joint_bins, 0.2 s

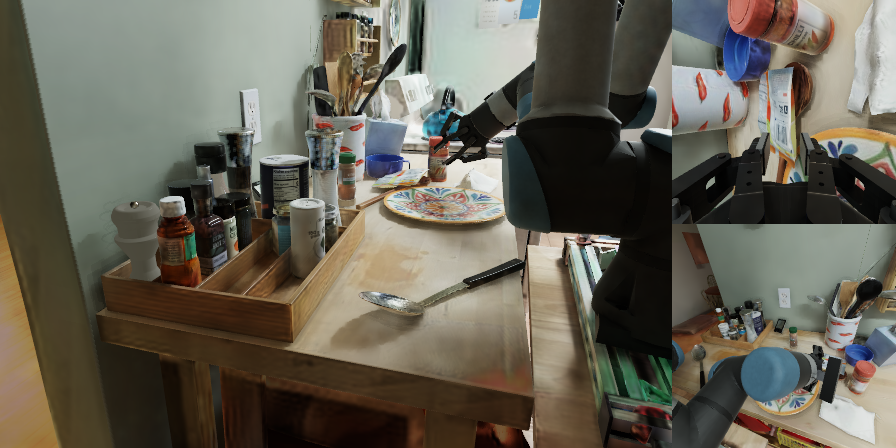R joints -259 -70 128 -170 -45 22, 399 -440 101, 74 -12 -66, -67 -2 -74, 28. Camera 128 645 311, 44 -84 -34, -89 -46 0

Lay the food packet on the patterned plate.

129 129 127 127 128 129 87
